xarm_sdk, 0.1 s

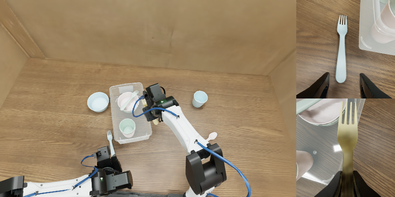R 377 -47 137, 29 20 -94, 52 -86 -2, 15. L 162 121 75, 70 11 -71, 33 -92 18, 38. Camera 19 -40 924, 48 1 -88, 7 -100 2
right.set_servo_cartesian([377.3, -47.3, 136.6, -178.8, -20.6, 30.6])
right.set_gripper_position(133)
left.set_servo_cartesian([162.4, 120.8, 75.4, 165.4, -42.8, 29.9])
left.set_gripper_position(346)

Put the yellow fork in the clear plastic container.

right.set_servo_cartesian([423.4, 27.8, 145.5, -180.1, -21.9, 38.2])
right.set_gripper_position(0)
left.set_servo_cartesian([164.2, 130.8, 70.2, 168.4, -44.8, 28.8])
left.set_gripper_position(357)
